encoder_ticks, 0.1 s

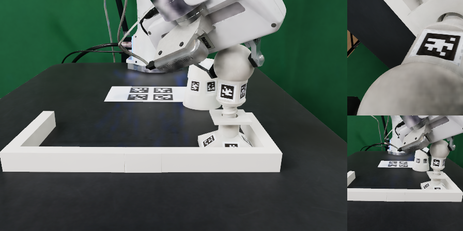R joints -19 33 22 -109 33 129 -118, 600 98 143, -11 59 -80, -68 -63 -37, 60. Camera 1078 -28 240, -93 8 -35, 8 100 2
1832,2428,2297,810,2420,3513,704,60

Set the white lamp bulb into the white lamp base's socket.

1833,2442,2298,813,2421,3522,698,19
